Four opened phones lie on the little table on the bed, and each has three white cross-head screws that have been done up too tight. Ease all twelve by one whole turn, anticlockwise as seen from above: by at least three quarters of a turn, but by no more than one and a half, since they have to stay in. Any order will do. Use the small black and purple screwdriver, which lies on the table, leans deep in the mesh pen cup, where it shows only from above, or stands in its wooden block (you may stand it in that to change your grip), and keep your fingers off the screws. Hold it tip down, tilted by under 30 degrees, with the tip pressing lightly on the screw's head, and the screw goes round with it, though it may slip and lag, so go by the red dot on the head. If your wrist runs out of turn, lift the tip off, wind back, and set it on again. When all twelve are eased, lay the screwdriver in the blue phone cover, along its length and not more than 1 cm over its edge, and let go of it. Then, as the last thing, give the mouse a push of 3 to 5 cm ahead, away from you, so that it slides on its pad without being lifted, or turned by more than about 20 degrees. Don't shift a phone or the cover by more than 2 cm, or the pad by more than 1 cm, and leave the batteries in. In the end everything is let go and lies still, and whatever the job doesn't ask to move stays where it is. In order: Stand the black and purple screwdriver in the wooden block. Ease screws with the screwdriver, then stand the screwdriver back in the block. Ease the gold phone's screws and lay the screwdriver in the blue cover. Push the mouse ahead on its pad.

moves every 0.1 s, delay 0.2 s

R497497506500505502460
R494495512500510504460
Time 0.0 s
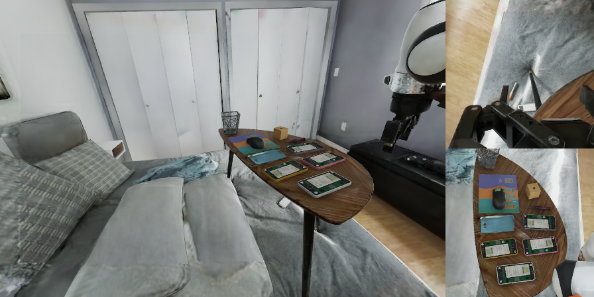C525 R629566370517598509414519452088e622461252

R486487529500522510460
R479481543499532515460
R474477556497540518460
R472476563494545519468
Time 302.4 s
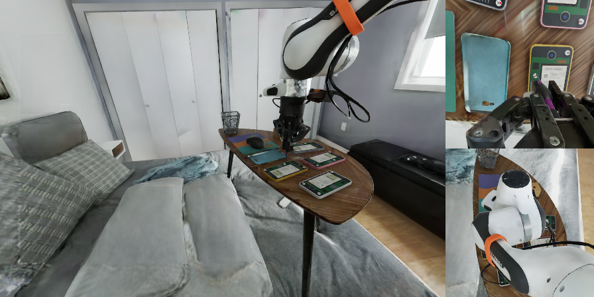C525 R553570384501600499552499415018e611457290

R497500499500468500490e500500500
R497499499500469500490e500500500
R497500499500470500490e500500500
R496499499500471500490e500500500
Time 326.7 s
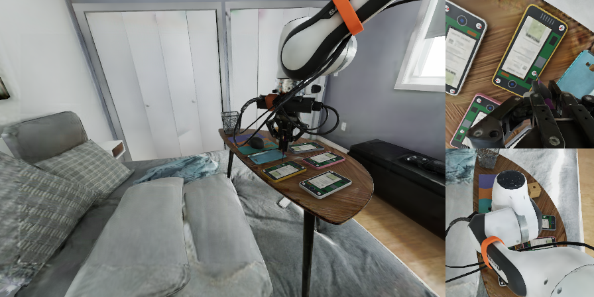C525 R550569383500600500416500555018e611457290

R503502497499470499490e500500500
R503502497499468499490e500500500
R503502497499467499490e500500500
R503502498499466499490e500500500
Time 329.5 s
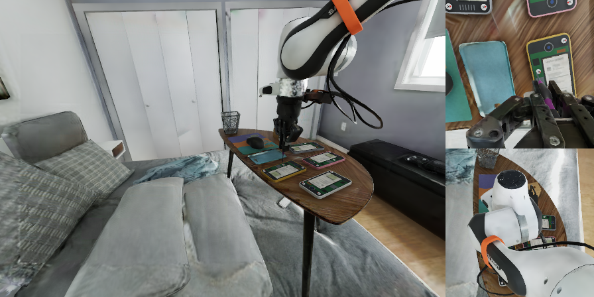C525 R550569383500600501527501404018e611457290

R504502498499481500490e501500500
R504502498499484500490e501500500
R504502498499486500490e501500500
R503501498499489500490e501500500
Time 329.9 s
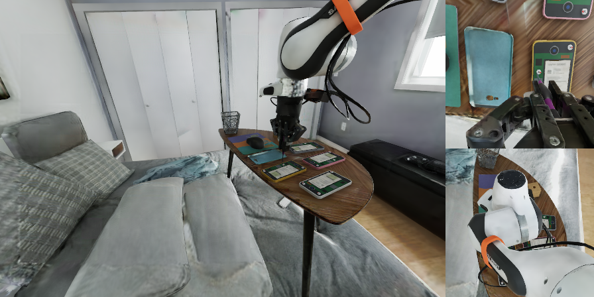C525 R550569383500600501546501411018e610457291

R503500498499492500490e501500499
R503500498499494500490e501500499
R503500497499497500490e501500499
R502500497
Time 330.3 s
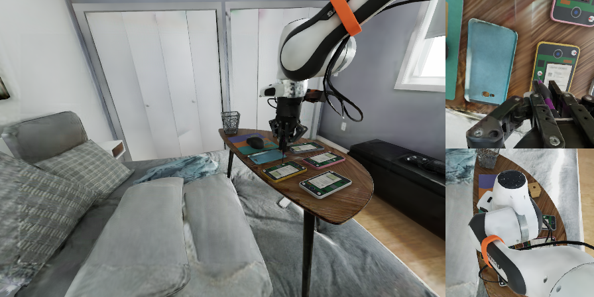C525 R550570384500600501554500416018e610457291

R502500497
R502500497
R502500497
R502500497
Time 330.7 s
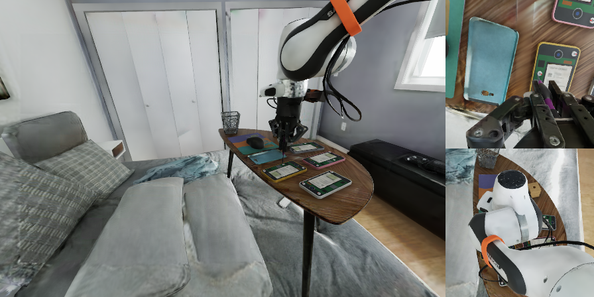C525 R550570384500600501555500417018e610457291

R502500497
R502500497
R502500497
R502488497
R502476497
R502471498
R501467498
R494473494501521501490
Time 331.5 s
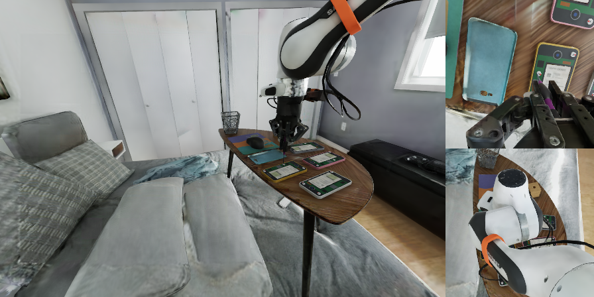C525 R551568384501600499555499417018e610457291

R493479492501524501490
R487485489501541501490
R489488489501536500490
R485489488501547500490
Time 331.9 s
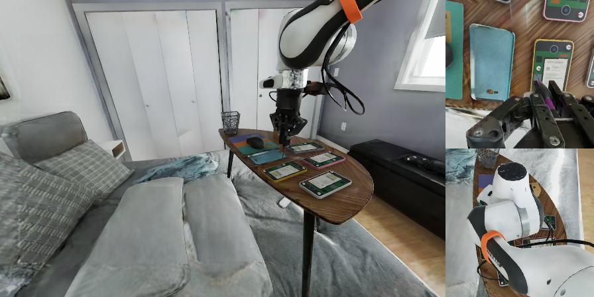C525 R549564383500600499538499408018e611457290

R488490491501539500490
R485490490501548500490
R488490493501539501490
R485492492502549501490
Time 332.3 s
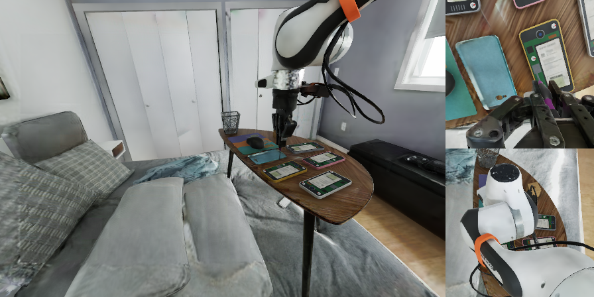C525 R545564380501600499498499400018e610457289

R488492494502539501490
R484493492502549500490
R486493494502540501490
R483495493502549501490
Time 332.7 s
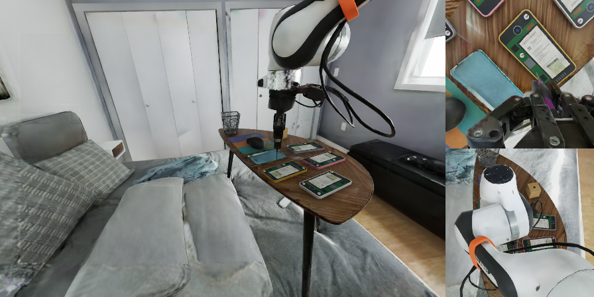C525 R542564378501600499457499409018e609457289

R485495496502540501490
R482496495502548501490
R484496497502539501490
R481498496502548501490
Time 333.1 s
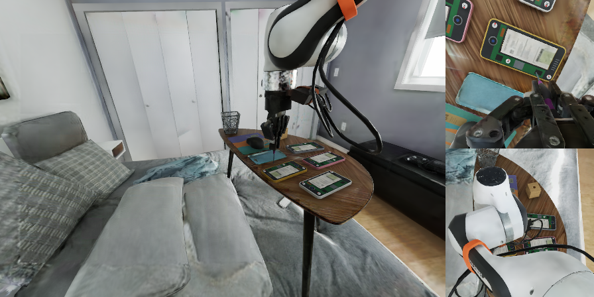C525 R539564375501600498424500435018e608457288

R484497498503539501490
R481499497503548501490
R484498498503539501490
R487497500502528501490
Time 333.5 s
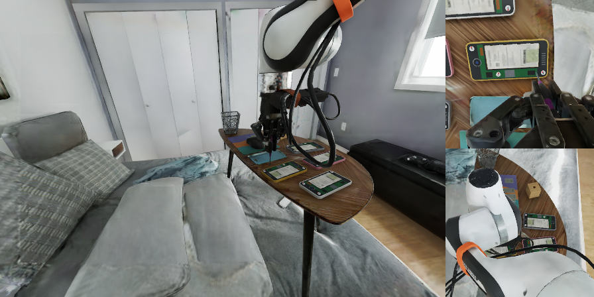C525 R535565373501600498404501472018e607457289

R491495502502515501490
R494494504502509501490
R495494504503505501490
R495494503503504501490
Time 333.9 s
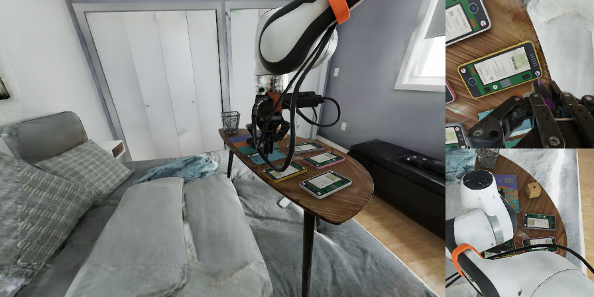C525 R533566373501600498400501493018e606457289

R495494502503503501490
R496494502502502501490
R499496501
R501497501
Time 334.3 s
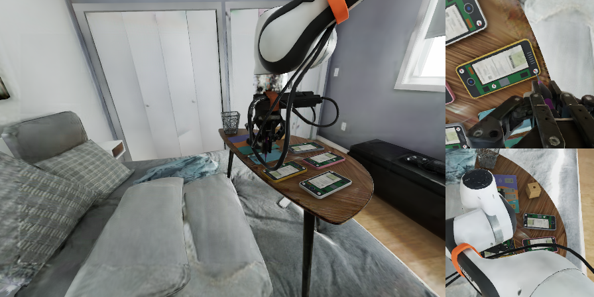C525 R532565373500600499400500495018e606457289

R502498500
R502498499
R502498499
R502499499
R502499499
R502500499
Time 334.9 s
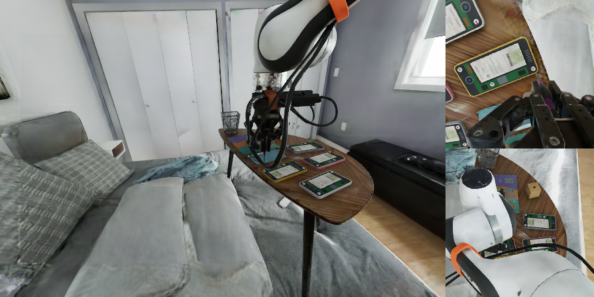C525 R531564374499600500400499496018e606457289

R503501498
R503501498
R502501498
R502501499
hold
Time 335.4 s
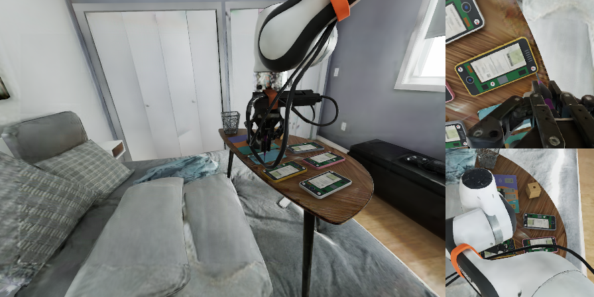C525 R532564373500600500400500496018e606457289

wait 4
R500500501500502500490e500500500
R500501501500506500490e500500501
R499502501500512500490e501500503
R499503501500519500490e501500504
R498505501500525500490e502500506
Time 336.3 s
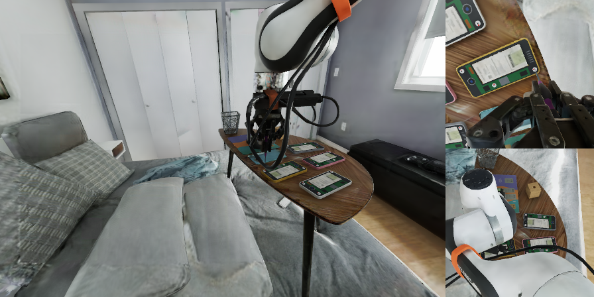C525 R532564373500600500400500500018e607457288

R497507500500530500490e502501507
R496509500500532501490e501501509
R495510501500533501490e500501510
R495511502500532501490e499501510
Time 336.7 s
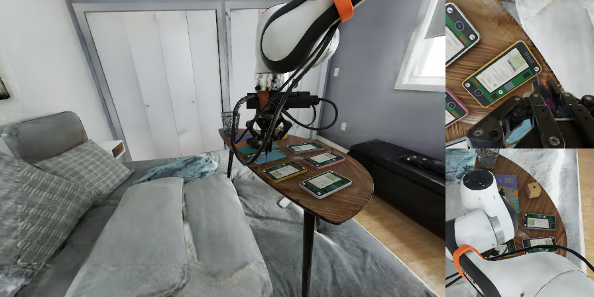C525 R533565373500600500404500527018e608457289

R494511502500529500490e497502511
R494510503500524500490e496502511
R494509503499517500490e495502510
R494508503499510500490e495502509
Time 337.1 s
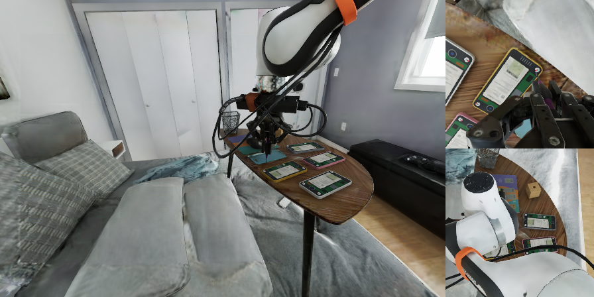C525 R533566373500600501416499554018e608457290

R494507503500506500490
R494506503500503500490
R494506503
R494506503
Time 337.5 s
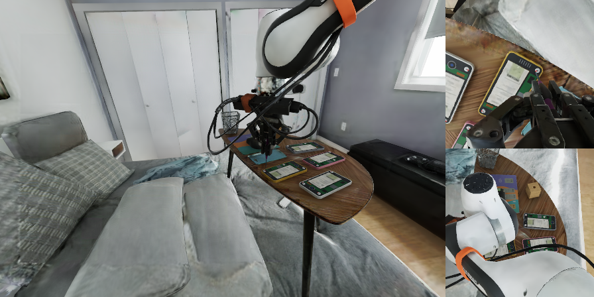C525 R533567373500600501420499560018e608457291

R495506503
R496504503
R497501502
R498499502
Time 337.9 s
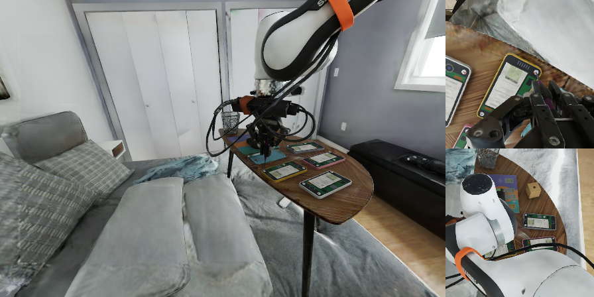C525 R532569373500600501421499561018e608457291

R499497502
R500498501
hold
hold
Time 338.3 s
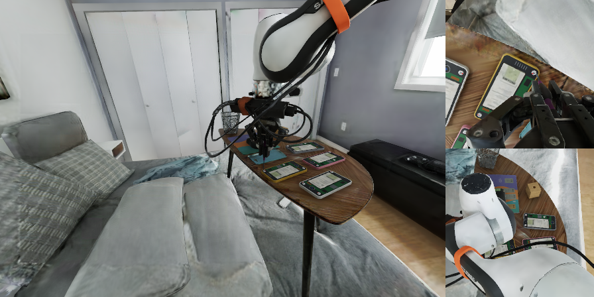C525 R531568374499600501421499561018e607457292

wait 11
R501501499e500500500
R501503499499500499490e499500502
R501505498e498501503
R501505499e498501502
R500503499
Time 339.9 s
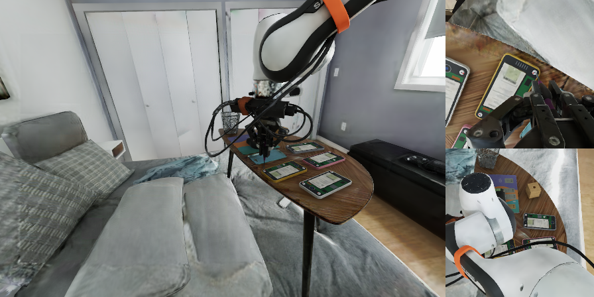C525 R532569374500600500421500561018e607457292

R500503500
R500503500
R500503500
R500503500
R500503500
R500503500
R500503500
R500503500e498500501
R500503500499498500490e498500501
R500503500499496500490e499500501
R500503500499492500490e499500502
R500503500499489500490e499500502
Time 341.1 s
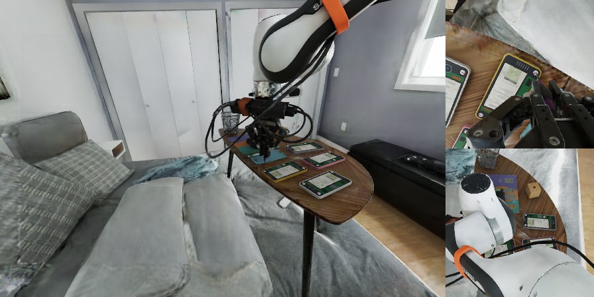C525 R532569374501600500420500560018e607457292

R500503500499486500490e499500502
R500503500499483500490e499500502
R500502500499480500490e499500502
R500502500499478500490e499500502
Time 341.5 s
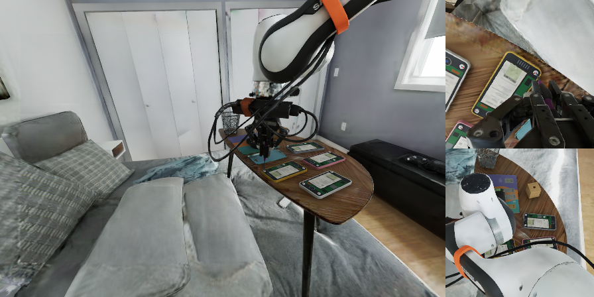C525 R532569374501600500414501551018e607457292

R500502500499475500490e499500502
R500502500499473500490e499500502
R501502500499471500490e499500502
R501502500499469500490e499500502
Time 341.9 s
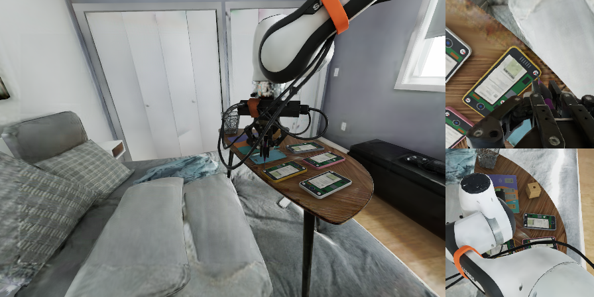C525 R532569373501600500404501529018e607457292

R501502500499468500490e499500502
R501502500499466500490e499500502
R501502500499465500490e499500502
R501502500499464500490e499500502
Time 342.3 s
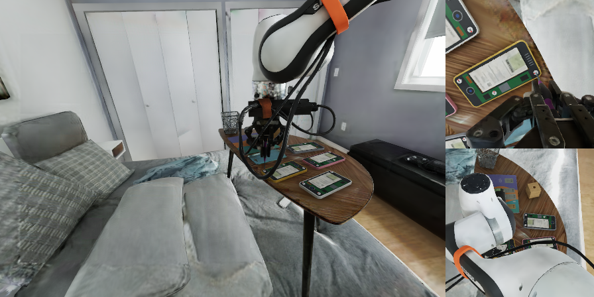C525 R532569373501600500400501499018e607457292

R501502500499463500490e499500502
R501502500499462500490e499500502
R501502500499461500490e499500502
R501502500499461500490e499500502
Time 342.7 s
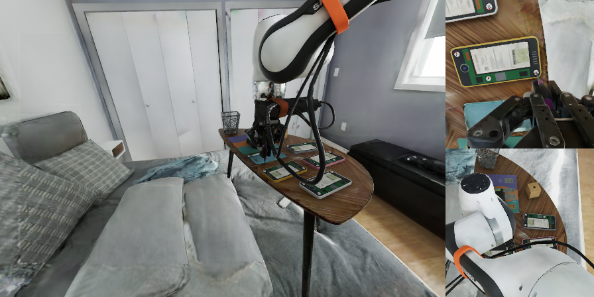C525 R532569373501600500407501463018e607457292

R501502500499460500490e500500502
R501502500499460500490e500500502
R501502500499460500490e500500502
R501502500499461500490e499500501
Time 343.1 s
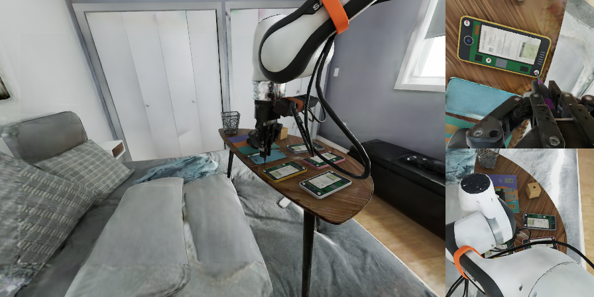C525 R532569374501600500429501430018e607457292

R501502501499461500490e499500501
R502502501499461501490e499500501
R502502501499462501490e499500501
R502502501498463501490e500500501
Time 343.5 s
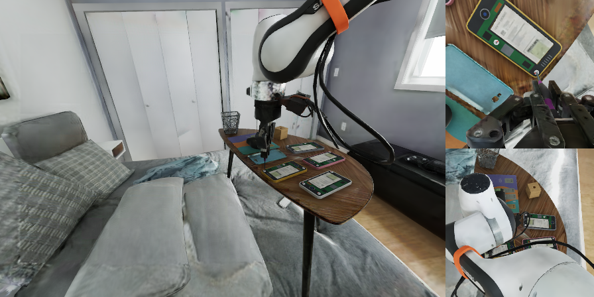C525 R532569374501600501461501408018e607457292

R502502501498465501490e500500502
R502502501498466501490e500500502
R502502501498467501490e500500502
R502502501498468501490e500500502
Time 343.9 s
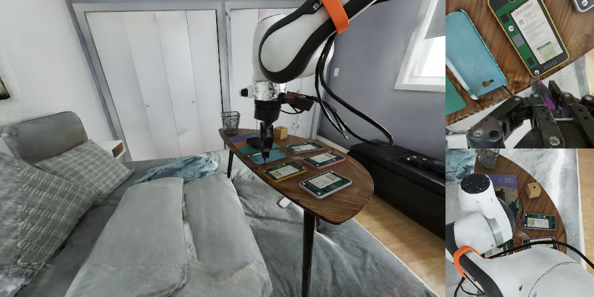C525 R532569374501600501497501400018e607457292

R501502501498470501490e500500502
R501502501498472501490e500500501
R501502501498474501490e500500501
R501502501498477501490e500500501
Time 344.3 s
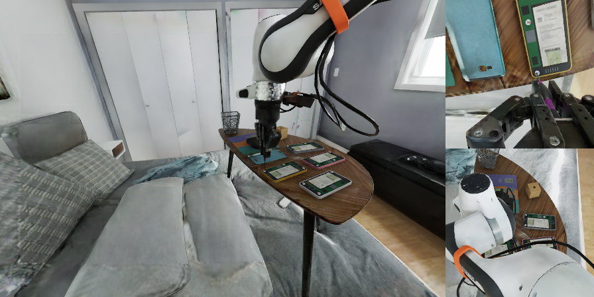C525 R532569374501600501527501404018e607457292

R501502501498479501490e500500501
R501502501498481501490e500500501
R501502501498484501490e500500501
R501502501498487501490e500500501
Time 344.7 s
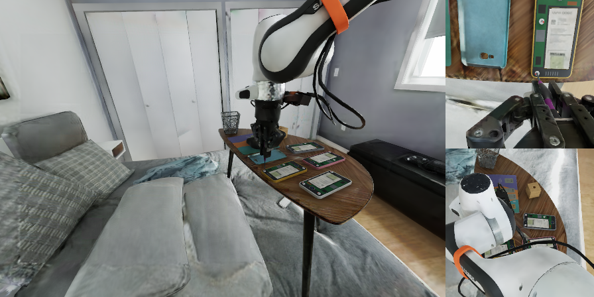C525 R532569374501600501548500412018e607457292

R501502501498490501490e500500501
R501502501498493501490e500500501
R501502500498496501490e500500501
R501502500498498501490
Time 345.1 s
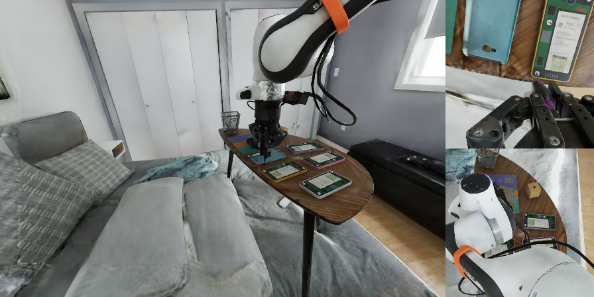C525 R532569374501600501558500418018e607457292

R501502500
R501502500
R501502500
R501502500
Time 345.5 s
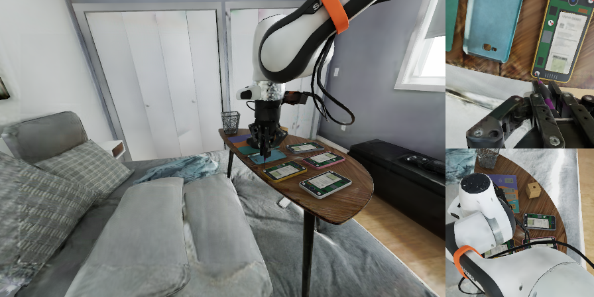C525 R532569374501600501558500419018e607457292

R501502501
R501502501
R501502500
R501490500
R501478500
R500473501
R498469502
R497474501501523503490
R497480499501544503490
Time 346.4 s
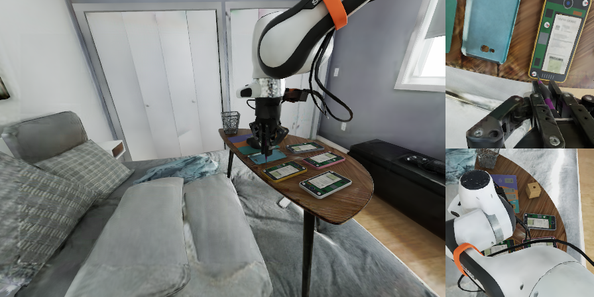C525 R533566374503600499558498419018e607457292

R498485498501544503490
R497488496501555503490
R496488496501561503490
R496489496501552503490
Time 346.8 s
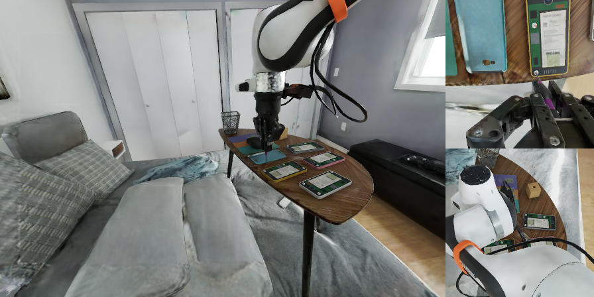C525 R533564375503600500522499403018e607457292

R496490496502557503490
R496490497501543503490
R496491497502551504490
R497491497501539504490
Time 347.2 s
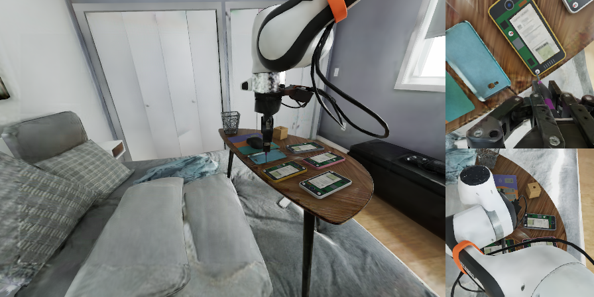C525 R533564375503600500469501405018e607457292

R496493497502549504490
R496493497502539504490
R496494497502549504490
R496494497502539504490
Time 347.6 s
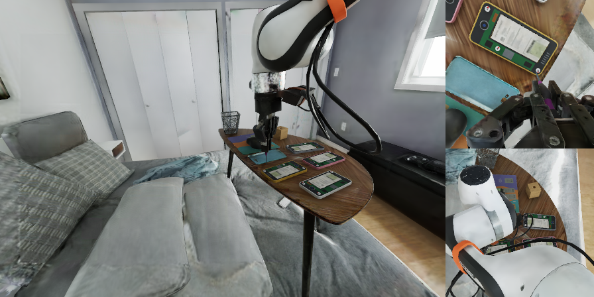C525 R533565374503600499431502427018e607457292

R496496498502549504490
R496495498502538504490
R495497498503549504490
R495496499503538504490
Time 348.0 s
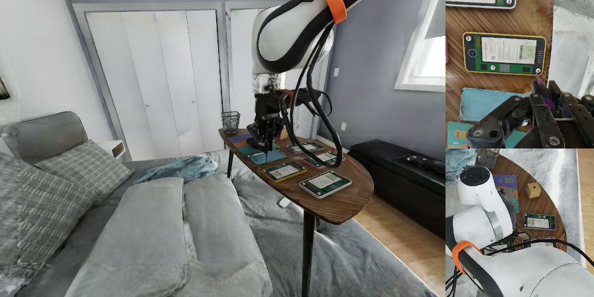C525 R533565374504600499407503463018e607457291

R495496499503527504490
R495495499502514504490
R495494500502507504490
R495494500502504504490
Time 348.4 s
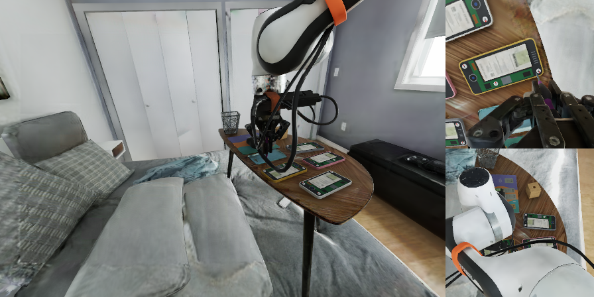C525 R533566373504600499400503492018e606457291

R495493500502503504490
R495493500502502504490
R497494499502502504490
R499495498502501503490
